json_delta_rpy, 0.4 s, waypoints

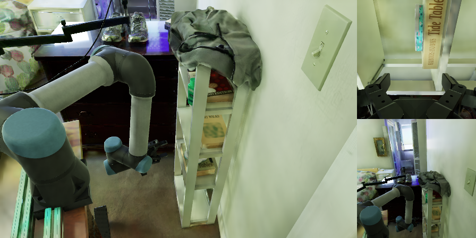R 400 328 -344, 100 8 -1, -1 2 -100, 85. Camera 162 -500 600, 26 71 -66, 94 -35 0

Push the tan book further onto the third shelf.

{"done": true}
